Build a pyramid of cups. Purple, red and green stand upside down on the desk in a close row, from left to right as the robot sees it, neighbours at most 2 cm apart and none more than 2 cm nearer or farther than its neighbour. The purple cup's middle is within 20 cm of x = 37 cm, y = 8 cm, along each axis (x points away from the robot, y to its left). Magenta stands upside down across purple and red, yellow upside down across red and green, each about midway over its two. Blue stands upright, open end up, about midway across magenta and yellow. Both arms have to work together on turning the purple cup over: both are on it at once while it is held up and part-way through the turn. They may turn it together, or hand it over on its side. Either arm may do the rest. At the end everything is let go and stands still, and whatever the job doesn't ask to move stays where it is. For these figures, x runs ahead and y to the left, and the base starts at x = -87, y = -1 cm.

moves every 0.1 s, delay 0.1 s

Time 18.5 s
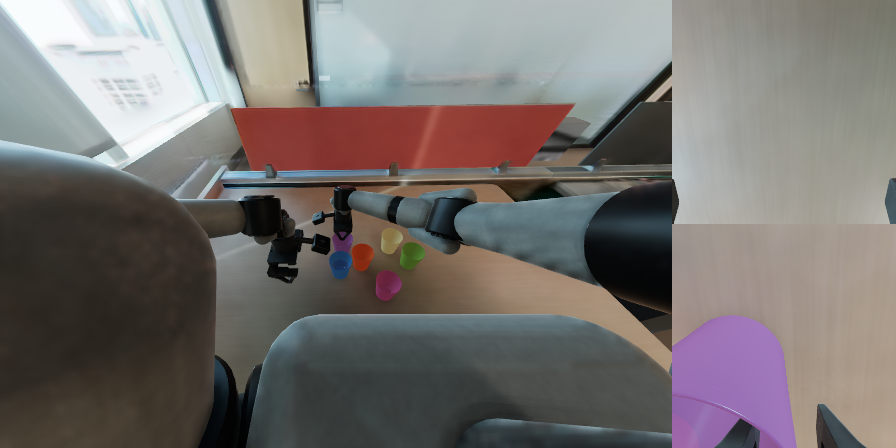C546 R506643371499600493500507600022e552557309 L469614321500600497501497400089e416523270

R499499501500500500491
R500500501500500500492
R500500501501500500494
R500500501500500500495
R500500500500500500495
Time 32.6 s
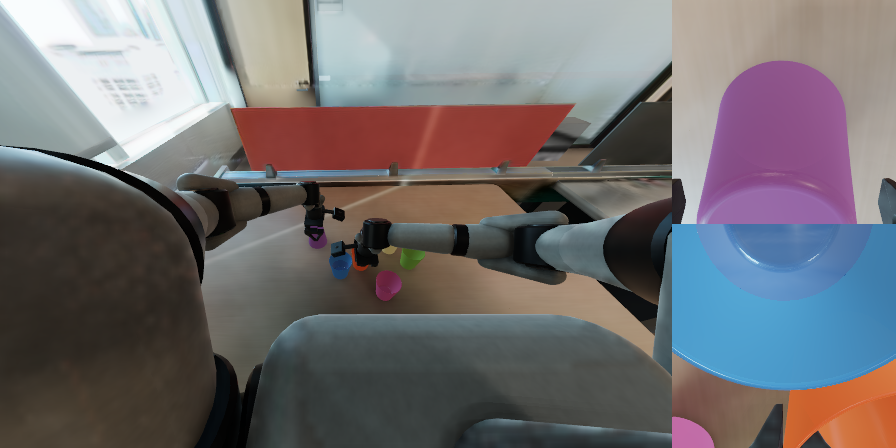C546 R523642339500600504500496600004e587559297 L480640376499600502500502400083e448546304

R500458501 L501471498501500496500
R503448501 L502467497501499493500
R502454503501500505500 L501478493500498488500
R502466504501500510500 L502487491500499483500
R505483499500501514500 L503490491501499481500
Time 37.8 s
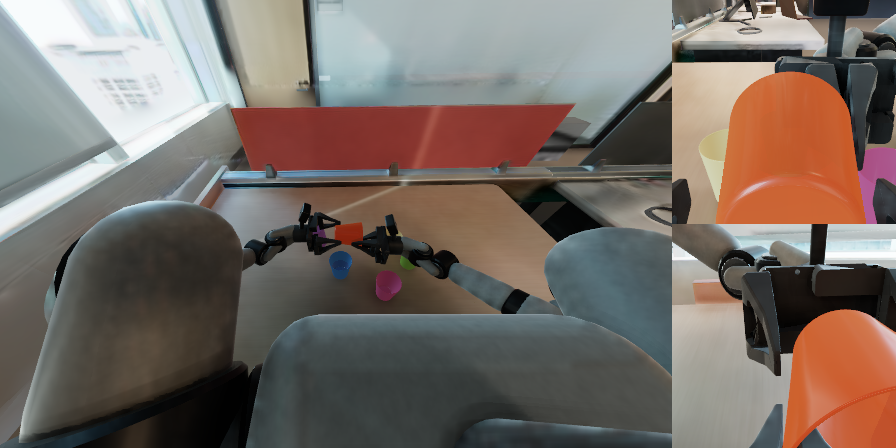C546 R511611340400499506506500600005e604582265 L504609349600498501501500400077e425569277

R498501499 L502503497499501501491
R498501498 L502502498499501501491
R498501498 L501503498499501501491
R498501497 L501503498500501501491
R498501497 L500503498500501501491
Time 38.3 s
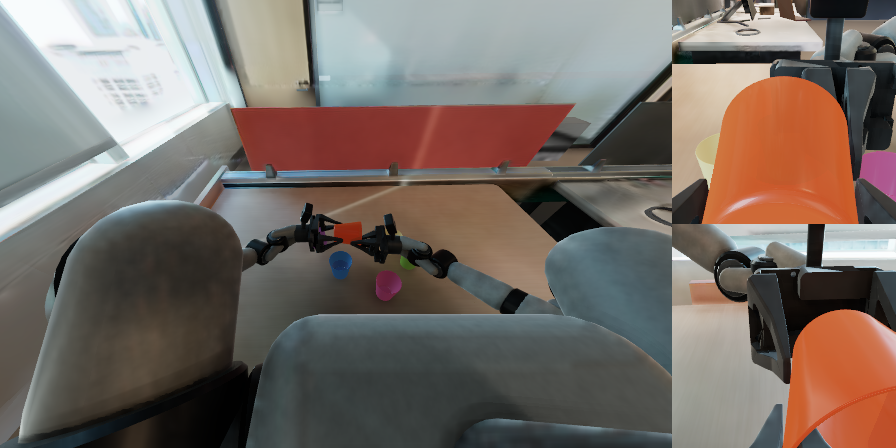C546 R511611340400500506506500600005e604582265 L505609349600498501501500400061e425570277

R498501497 L501502498500501501495
R498500498 L501501498500501500495
R498500498500499500528 L501501499500500500495
R499500499500499501528 L501500499500500500506
R501499501500500501518
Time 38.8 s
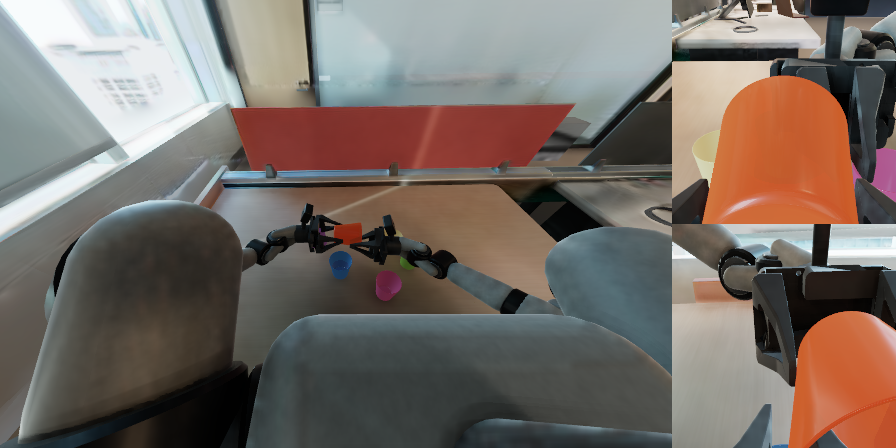C546 R510611339400500505505501600021e604582265 L505610348600499500500500400061e425569277

R502500503
R502500503
R502500503
R502500503
R508501502 L494500501
R513500500 L488500500
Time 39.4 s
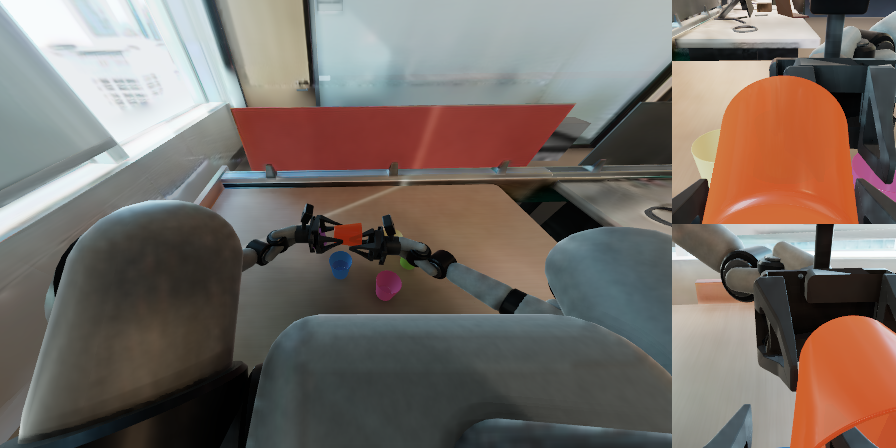C546 R510611339400500505505500600031e604582265 L505610348600499500500500400061e425569277

R516500499 L484500500
R516502498 L482499501
R515503498500500497500 L486501504501500503500
R515504499500500494500 L490504505500500506500
R518505500500500488500 L495507509500500513500
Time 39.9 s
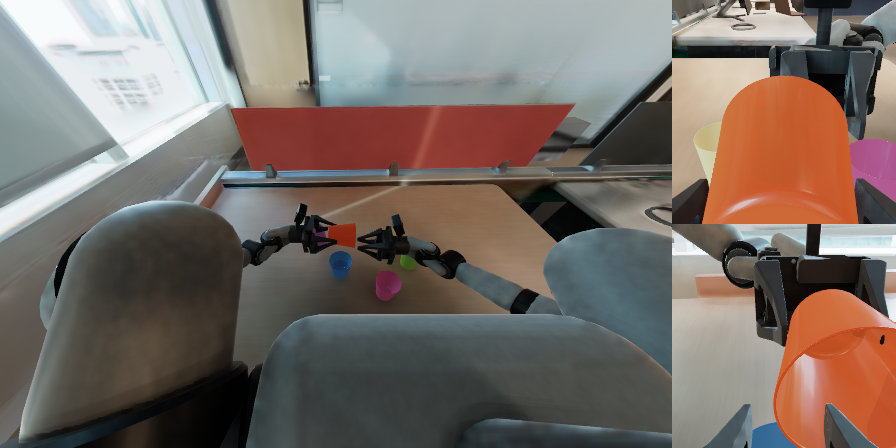C546 R517612339400502505505500600031e607579264 L500610348600500499499499400061e423567277

R520505501500500483500 L497508513501500518500
R523505502501500480500 L499507514501500520500
R522506500500500480500 L502506512501500520500
R522507499500500481500 L501506512501500520500
R521508498500499481500 L500506513501500519500
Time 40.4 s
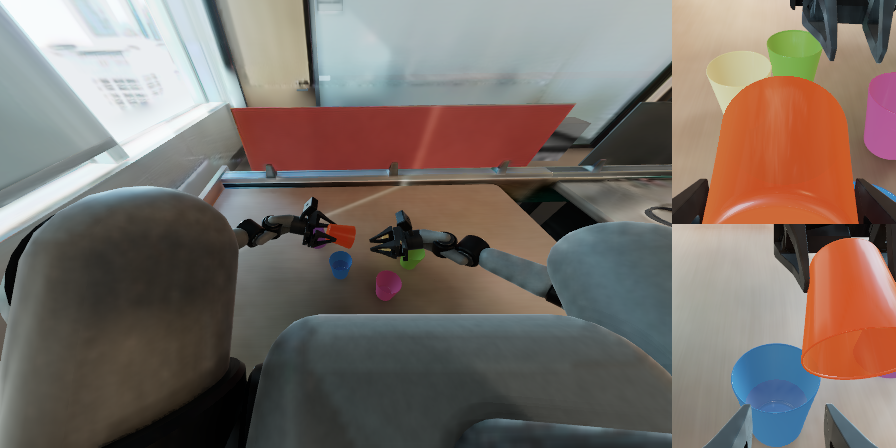C546 R527614340405530506505499600031e615566265 L500615354595532500500499400061e422559281

R522509499499499480500 L501506514501500519500
R521507499500500481500 L503506513501500519500
R521506500500500481500 L506504513501501519500
R521508499500500481500 L505504514501501519500
R521507499500499481500 L504504514501501519500
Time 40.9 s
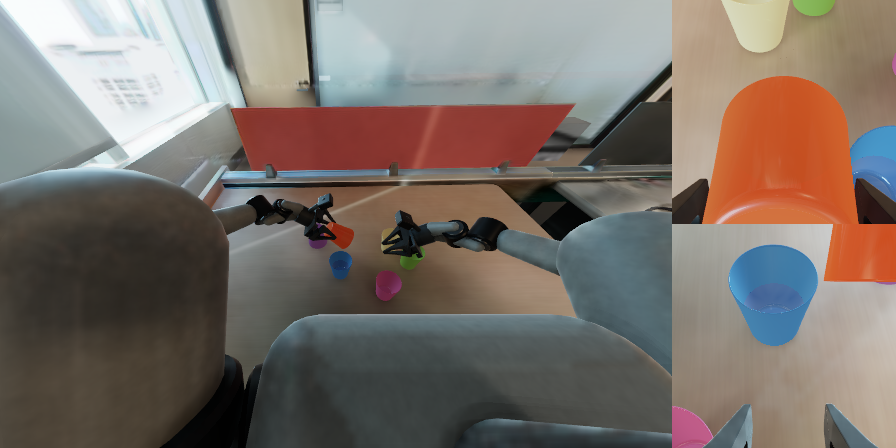C546 R538619340421561505504497600031e618553266 L499620360578563500501499400061e425551287

R521506499500499481500 L504505513501501519500
R521506499500500481500 L504505514501500519500
R521506498500500481500 L503505515501500519500
R521507497499499481500 L503506515501500519500
R521506498499499481500 L503506514500500519500
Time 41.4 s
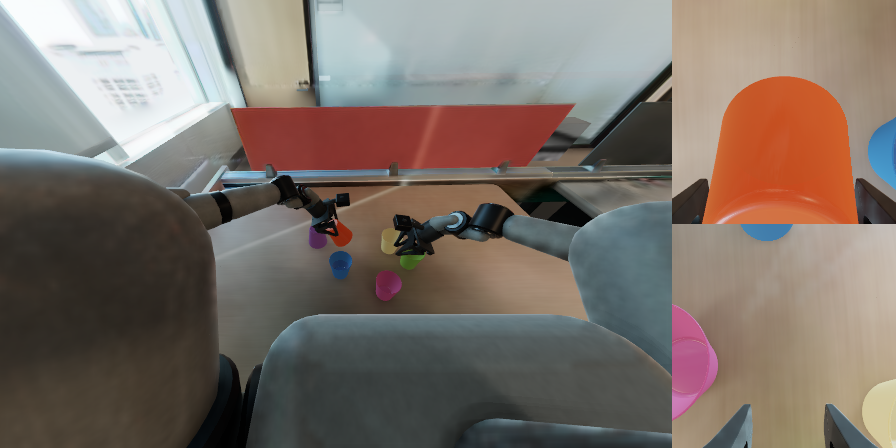C546 R549623341446584506504496600031e619546267 L501624366551586500501500400061e433546295

R519505499499499482500 L504506512500501519500
R517504499500499482500 L504506512500501519500
R517505499500499482500 L505505512500501519500
R517505499500499482500e494494510 L505505513500501519500
R515505499500500484500e494495510 L505508511500501517500
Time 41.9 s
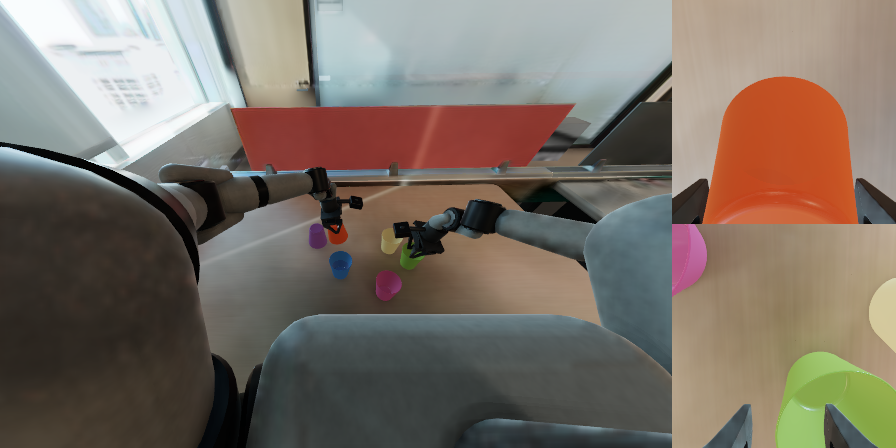C546 R561627340478597505501495600031e618544270 L501628372519598500500500400061e447543304

R515504502500500487500 L505510508500500513500
R513503503500500489500 L504511505499500509500
R507506499499500493500 L502510502499500505500
R502506498 L500509500
R502505499 L498509499
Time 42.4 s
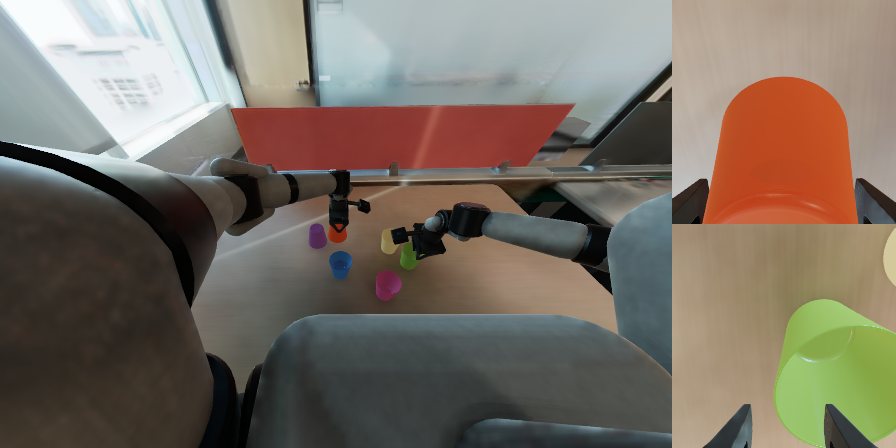C546 R566629341496600505500495600031e616544273 L503632376502600501499501400061e460544308

R502505498499500498500 L497509499
R502505498 L499508499
R500505497 L500506500
R502504498500500498500 L501506501500500501500
R501504498 L500506502
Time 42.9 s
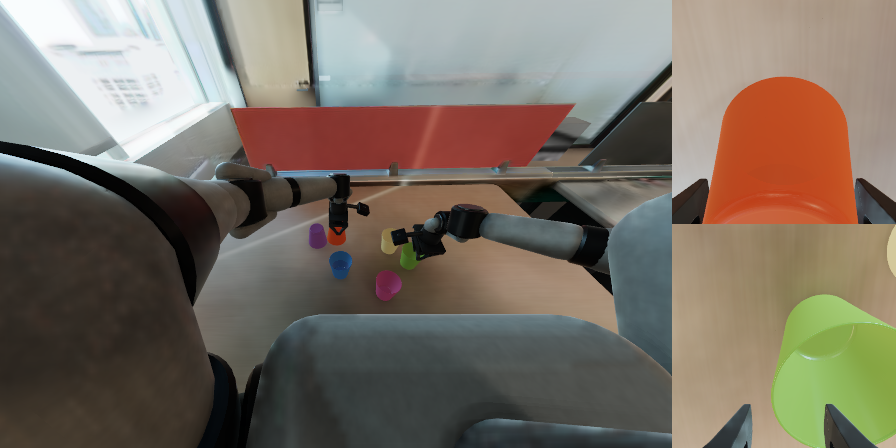C546 R567630341498600505500495600031e615545274 L502635376500600500501500400061e461545308

R500504497 L501504500
R500502499 L501502500
R501502499
R500502499
R500502498
R500501498
hold
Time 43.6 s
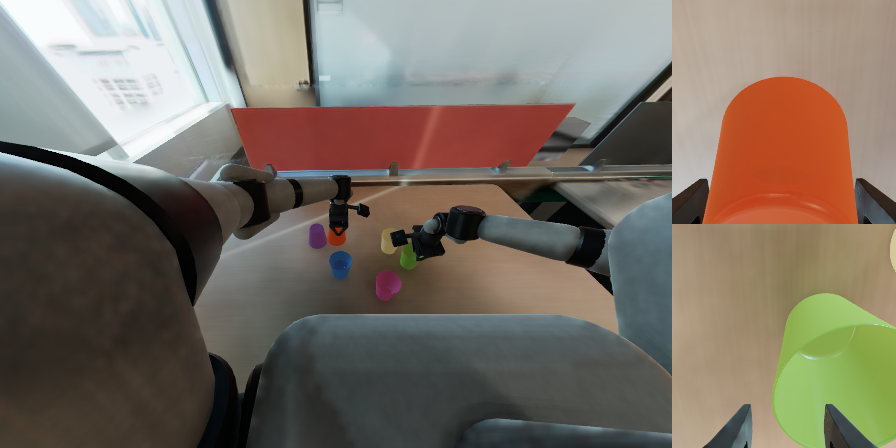C546 R567631341499600505500495600031e615545274 L502636376499600500500500400061e462546309

hold
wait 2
R500506499 L502504499501500500500
R501511498 L504508499502500501500
R501515499 L504510499502500501500
R499517499 L503509499502500500500
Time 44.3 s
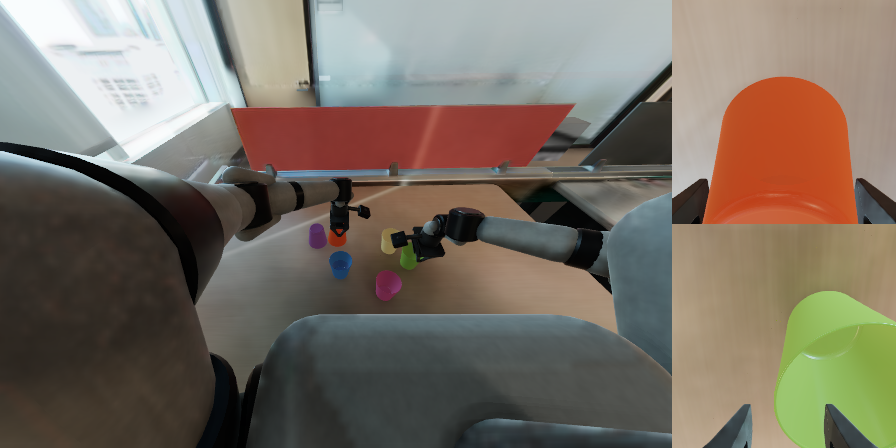C546 R568633341500600505500495600031e615546274 L503638376500600502500502400061e462547309

R497516500 L499507499
R497516500 L498505499
R498516500500500501495 L499502500
R498516500500500501495 L498502501
R498509501500499500491 L498501501500499501523
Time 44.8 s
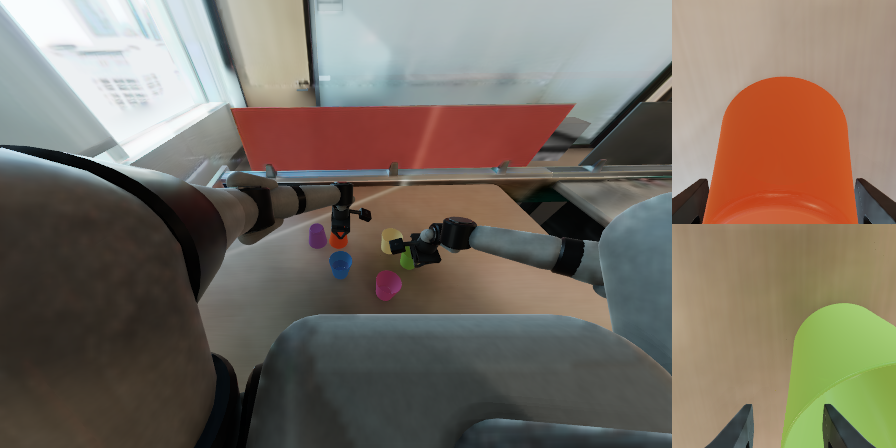C546 R568641340500600504501496600028e614551274 L504640376500600503500503400061e463549308

R498503503500499500491 L499500501500499501523
R498501501500499501491 L500499500500500500515
R499500501500499501491
R499499501500500500493
R499499502501500500495
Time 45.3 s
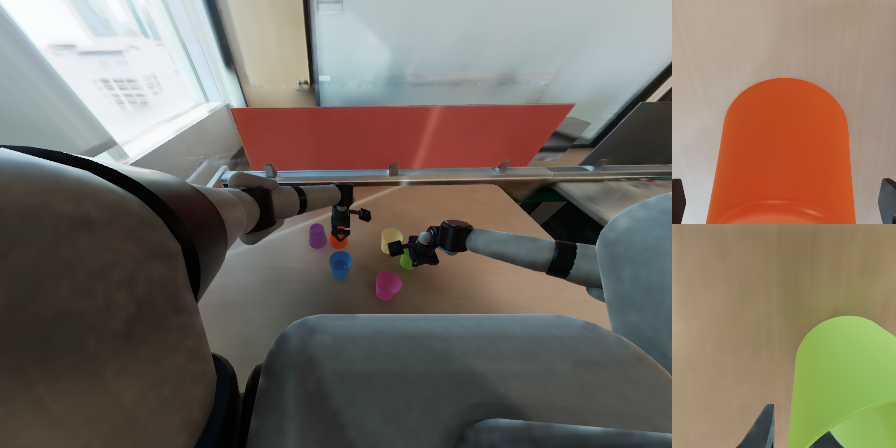C546 R568643340500600504500496600010e613552275 L504641376499600503500503400083e463549308

R500500501500500500495
R500500501500500500495
hold
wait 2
R500489500500500500506 L500490500
R500478500 L500480500
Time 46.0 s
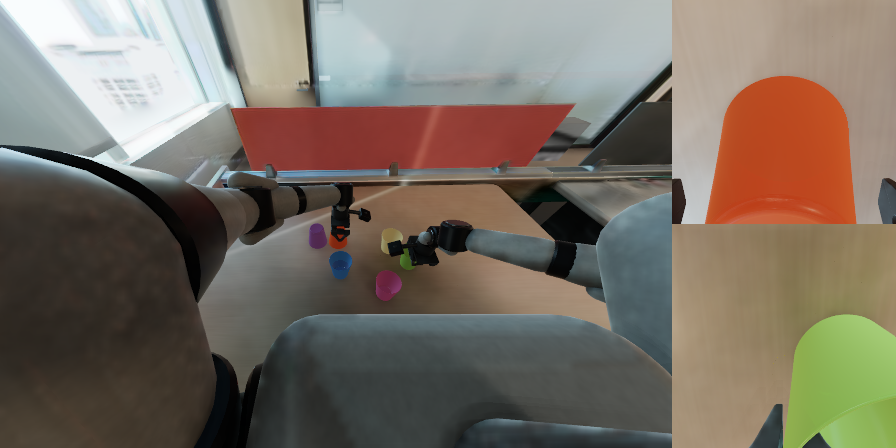C546 R568643340500600504500496600005e613551275 L504640376499600503500503400083e462548308

R500462501501500502500 L499472498500500496500
R502453501 L498470496500500493500
R503457503501500508500 L494479493500499488500
R502465503501500513500 L494487493500499484500
R501477500501501516500 L495492492500499481500
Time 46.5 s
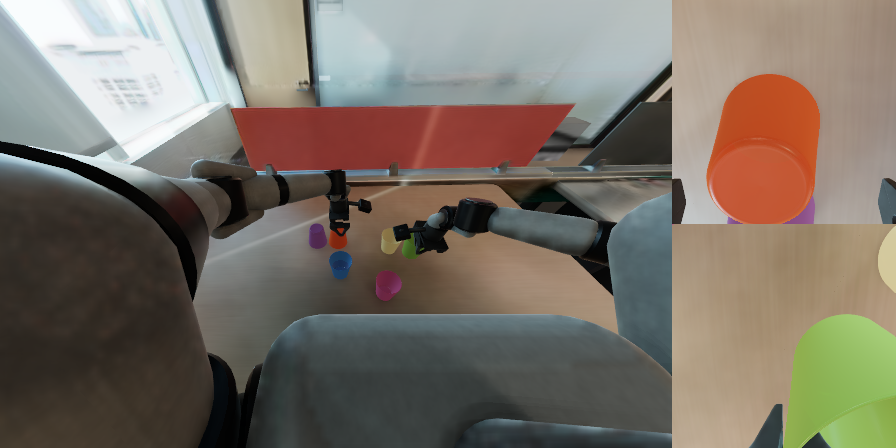C546 R567624342490599505500495600005e617541272 L505628373513599503499503400083e452543306

R496486495499500518500 L495497487499499481500
R488491497500500518500 L496496487500500482500
R485495500500501518500 L497495489500500482500
R482498499500501518500 L498494489500500481500
R481498499500501518500 L497494488499499481500
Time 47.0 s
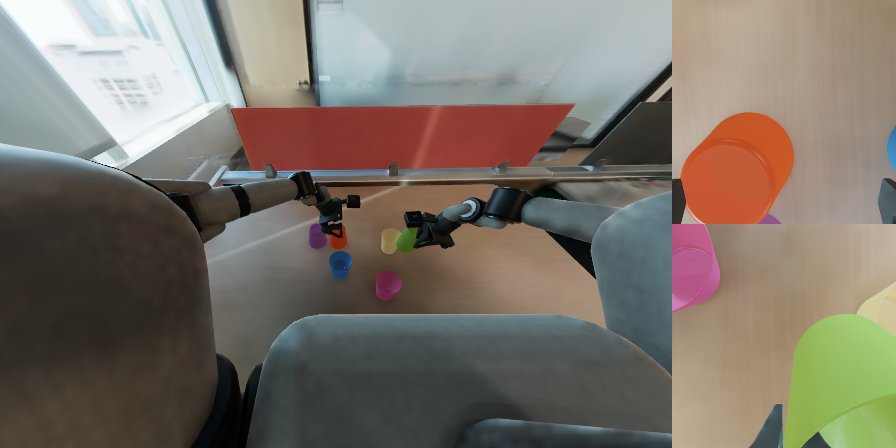C546 R560618341459591504501496600005e620536266 L504625367544590502500502400083e436546297

R481497499500500518500 L497495488499499481500
R481497500501500519500 L497494489500500481500
R480497500501501519500 L498494488500500481500
R479498499500501519500 L498494488499499482500
R479497500500501519500 L498494488499500481500
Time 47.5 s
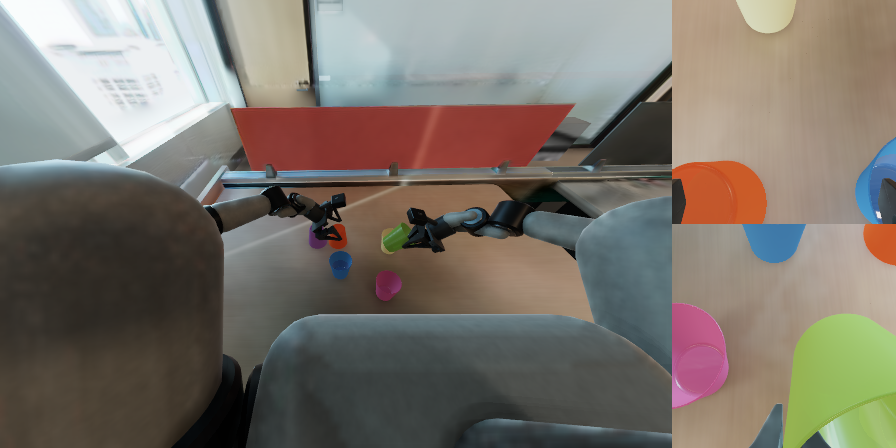C546 R550616340431572504503497600005e620540265 L504621361572570501500501400083e427551289

R478496501500501519500 L499493488500500481500
R478496500500501519500 L498494487499500481500
R477496500500500519500 L497495487499500482500
R477496500500500520500 L498494488499500481500
R477495499500500520500 L496495488499500481500
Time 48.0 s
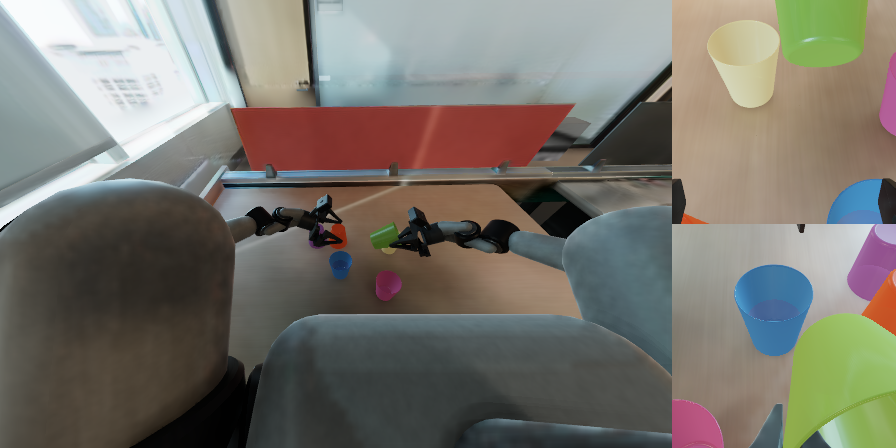C546 R540614340411546505504498600005e619550266 L505616355591541500500501400083e423557282

R477496499500500520500e491527503 L496496488499500482500
R479496499500500518500e490526503 L497496489499500483500
R485498498499500512500 L498497493500499489500
R487496499500500510500 L499498495500499491500
R490496501501500510500 L501496496500500491500
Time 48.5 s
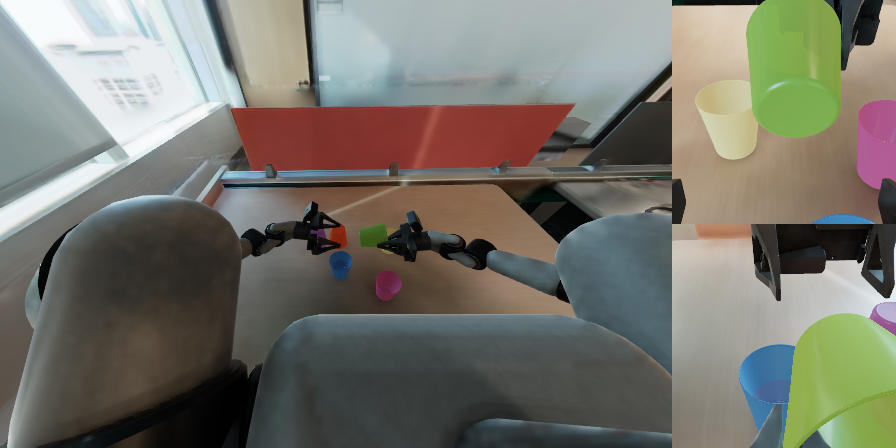C546 R530613339402519505505500600005e615563266 L503613350599516500500500400083e423565278

R490496500501500509500 L501496497500500491500
R491498500500500508500 L501498496500500493500
R494497501500500506500 L500498498500500495500
R495497501500500505500 L501498500500499496500
R496496500501500505500 L503498501501499497500
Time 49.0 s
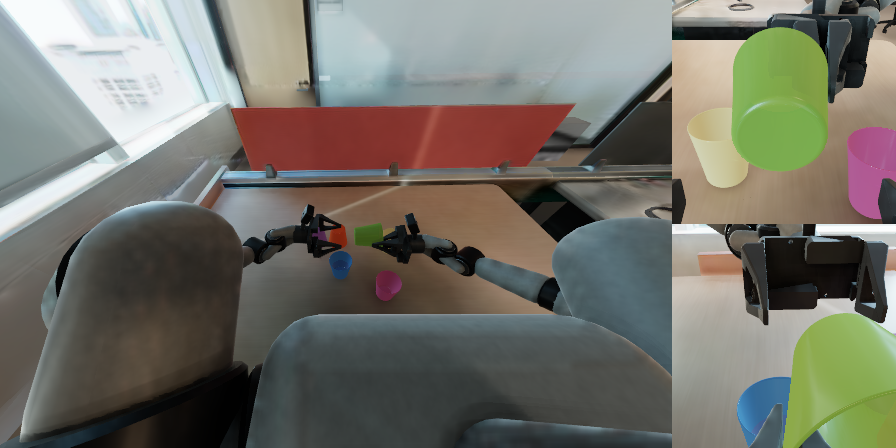C546 R527612339400507505505500600005e612569266 L504612348600505499499499400083e424569276

R496497501501500505500 L505498500501500497500
R496498501500500505500 L505498500501500497500
R496498501500501504500 L503498500501499497500
R498498501
R500498501
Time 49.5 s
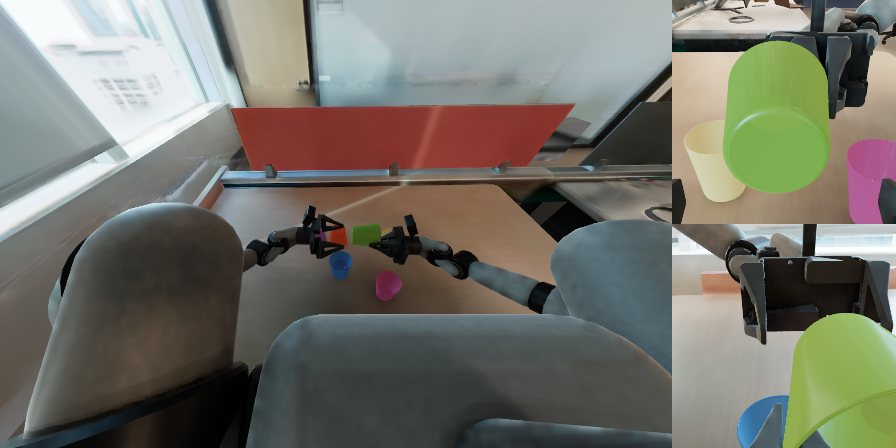C546 R525612339400501504504500600005e610572266 L506612347600501499499500400083e425570276

R500497501 L499499502
R500497501 L500498502
R501498501 L500499502
hold
hold
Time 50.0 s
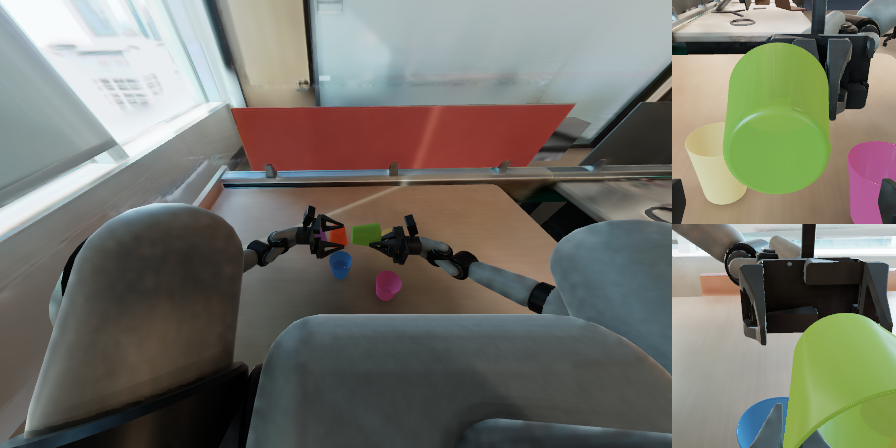C546 R525611339400500505505500600005e610573266 L506611347600501499499500400083e425571276

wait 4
R494500500 L505499502500500499500
R490500500 L509499503500501497500
R486500499 L514499501
R484502498 L515500498
R484503497 L514500497499501500495
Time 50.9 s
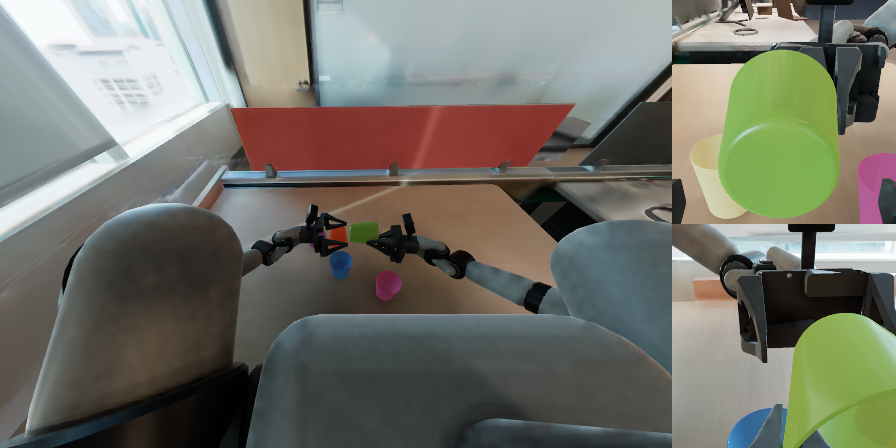C546 R522611340400499507507500600005e609574267 L509610349600497500500501400083e427573277

R486502497 L513501498499501501495
R491502498 L510502496499501501491
R495502498 L506501496500502501491
R497503498 L503501496500502501491
R498503497 L503501496500501501491
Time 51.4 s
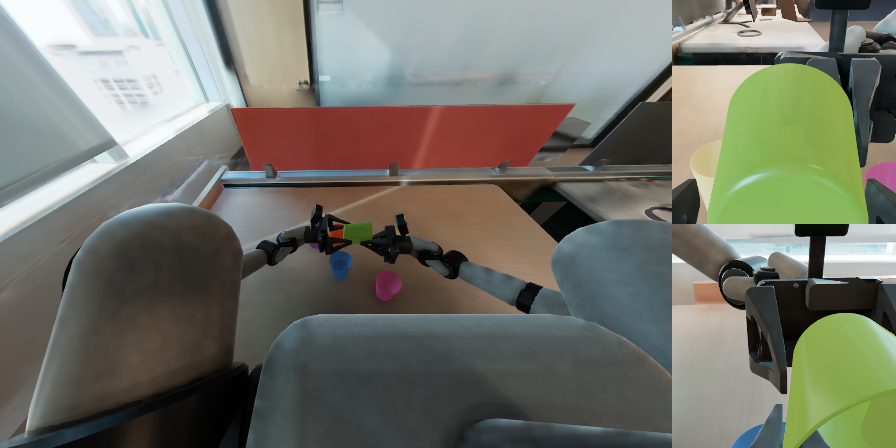C546 R518611340400498506506500600005e608575267 L512611349600497501501500400069e428574277

R498503497 L503501497499501501491
R498503497 L503501497499501501491
R498503497 L502501498500501500491
R499502498 L501501498500501500495
R499502498 L501500498500501500495
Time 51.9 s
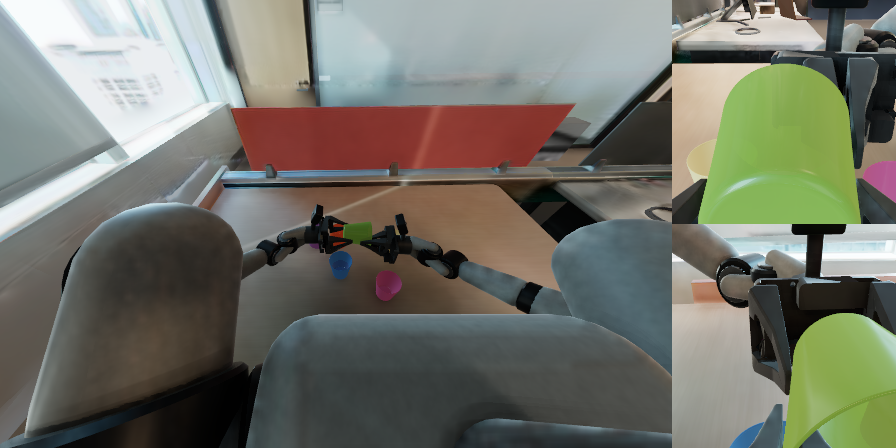C546 R518611340400499507507500600005e608575267 L512611349600498501501500400061e428573277

R499502498500499500528 L501500499500501500495
R499502498500499500528 L501500499500501500506
R500500500500500500518
R502500502
R502500502
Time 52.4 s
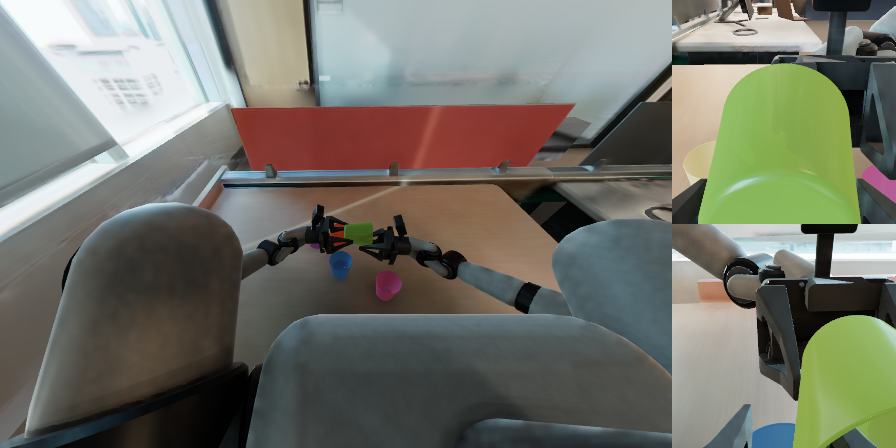C546 R517611339400499505505500600031e608575267 L513611348600497500500500400061e428574278

R501499502
hold
R507499501 L494501500
R513499501 L488501500
R517500500 L484500501
R517500500 L482500502
R514501499500500497500 L486501505501498503500
